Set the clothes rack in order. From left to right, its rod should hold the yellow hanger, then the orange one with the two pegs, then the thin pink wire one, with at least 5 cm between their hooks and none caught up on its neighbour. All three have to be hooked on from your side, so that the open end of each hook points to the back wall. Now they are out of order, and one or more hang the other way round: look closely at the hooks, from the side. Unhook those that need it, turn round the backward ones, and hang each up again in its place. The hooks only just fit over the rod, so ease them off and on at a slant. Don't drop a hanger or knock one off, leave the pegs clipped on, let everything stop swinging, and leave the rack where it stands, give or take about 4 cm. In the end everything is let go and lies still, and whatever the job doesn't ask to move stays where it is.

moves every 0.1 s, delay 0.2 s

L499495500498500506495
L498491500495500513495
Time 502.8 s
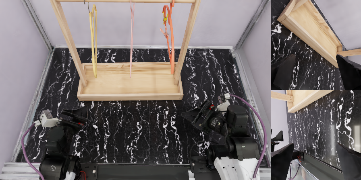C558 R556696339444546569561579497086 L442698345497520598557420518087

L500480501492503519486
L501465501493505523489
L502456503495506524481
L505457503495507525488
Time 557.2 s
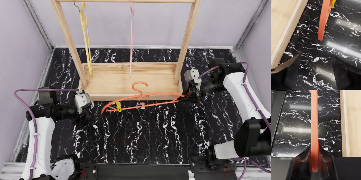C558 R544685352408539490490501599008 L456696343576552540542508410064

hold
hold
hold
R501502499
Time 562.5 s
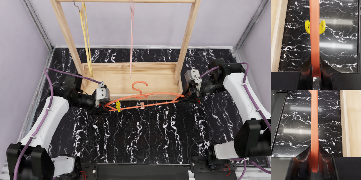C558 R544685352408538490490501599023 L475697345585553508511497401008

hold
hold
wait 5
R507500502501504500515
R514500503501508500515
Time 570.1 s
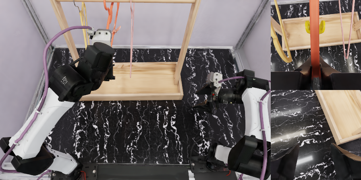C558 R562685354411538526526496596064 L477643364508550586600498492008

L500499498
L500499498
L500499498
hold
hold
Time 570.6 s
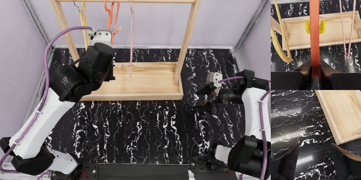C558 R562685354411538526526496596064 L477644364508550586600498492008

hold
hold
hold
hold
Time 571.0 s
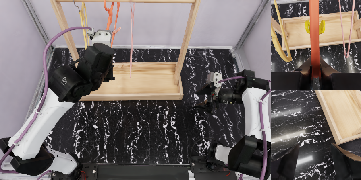C558 R562685354411538526526496596064 L477644363509550586600498491008

L501499505
L501498510500498500493
L502497514
L503496517500497500493
L504499517499497501493
L504502516499497501493
L502505515498497502493
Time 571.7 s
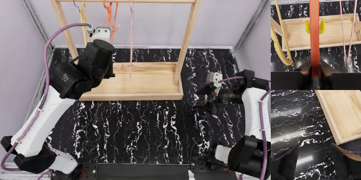C558 R562685354411538526526496596064 L477643367507550586600497494008

L501507515498497502493
L501507515498497502493
L501507514498497502493
L502506513498497501493
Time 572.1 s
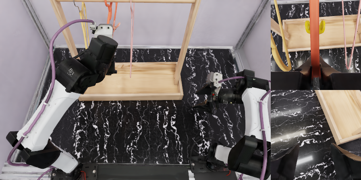C558 R562685354411538526526496596064 L477645371504552585600499496008

L501505513499497501493
L501505510
L500505508499498501493
L500506508498498501493
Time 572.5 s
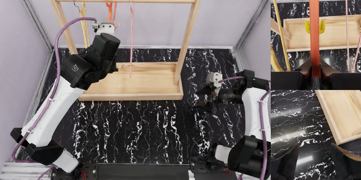C558 R562685354411538526526496596064 L477647373501554584600501498008

L500506508
L500509506498499502493
L501510503498499502493
L500509502
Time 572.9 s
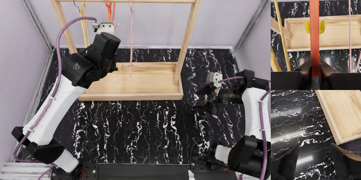C558 R562685354411538526526496596064 L477648374500555584600501499008

L500508502
L500506502
L500503502
L500503502
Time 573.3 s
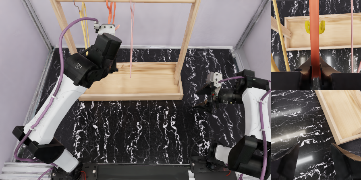C558 R562685354411538526526496596064 L477649374499556583600502499008

L501503502
L501502502
L500502502
L500502502
L500501502
hold
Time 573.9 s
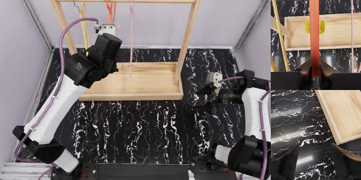C558 R562685354411538526526496596064 L477650374499556583600502499008

hold
L499501501499500501519
L499501500499500501519
L500501500499500501517
L500501500
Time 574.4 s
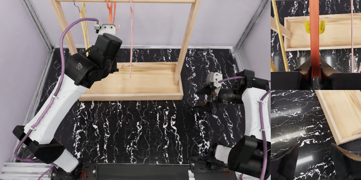C558 R562685354411538526526496596064 L477650375499556583600502499024

L500501500
L500500500
hold
L499498491500502500508
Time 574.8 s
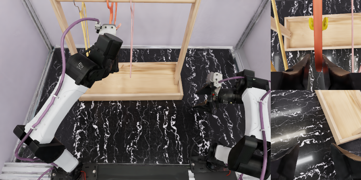C558 R562685354411538526526496596064 L477650375499556583600503500025

L499500482500503500508
L499500468500506500514
L499500458501509499509
L499498462501508499506
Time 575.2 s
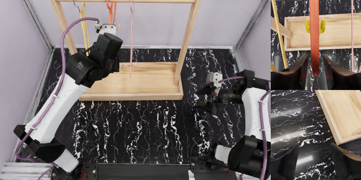C558 R562685354411538526526496596064 L476650373499556583600503499035

L499498466502508498500
L501501473501507499500
L503507476499507500500
L504505479500507500500
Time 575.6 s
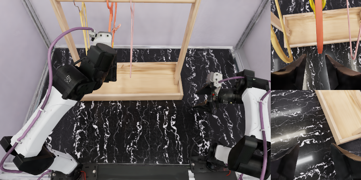C558 R562685354411538526526496596064 L475648363506554584600501492041

L503504481500506500500
L502505482500505500500
L503504484500505500500
L502505485500504500500
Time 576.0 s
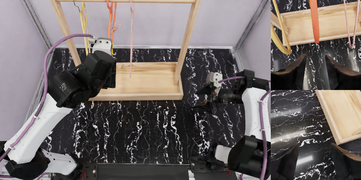C558 R562685354411538526526496596064 L476648358510554584599501487041

L501505486500504500500
L501505486500504500500
L500504489500503500500
L501504492
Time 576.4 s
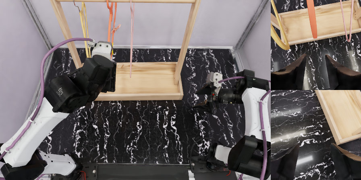C558 R562685354411538526526496596064 L476648355513553584599501484041

L501505494
L502506495
L502506495
L502505495
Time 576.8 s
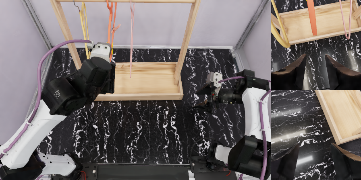C558 R562685354411538526526496596064 L476648354514553584599500484041

L502504496
L500501497
hold
hold
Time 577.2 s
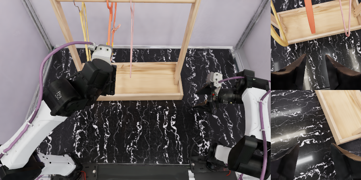C558 R562685354411538526526496596064 L477650353514553583598501482041

hold
hold
hold
hold
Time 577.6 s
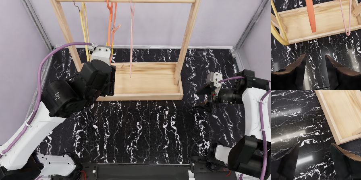C558 R562685354411538526526496596064 L476649353514553583598501482041

hold
hold
hold
hold
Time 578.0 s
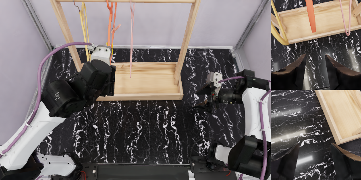C558 R562685354411538526526496596064 L476649353514553583598501482041

hold
hold
hold
hold
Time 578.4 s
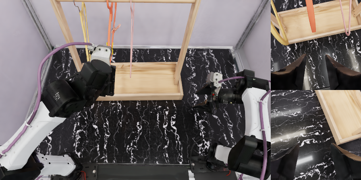C558 R562685354411538526526496596064 L476649353514553583598501482041

hold
hold
hold
hold
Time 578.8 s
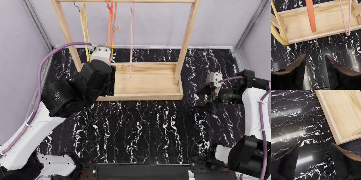C558 R562685354411538526526496596064 L476649353514553583598501482041

done
